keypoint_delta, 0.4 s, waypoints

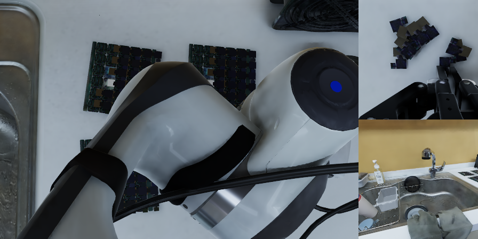R 161 686 110, 0 100 0, -52 0 86, 8. Camera 699, 12 97 23, 99 -12 0

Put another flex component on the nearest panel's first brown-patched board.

R504489499497500505503501495
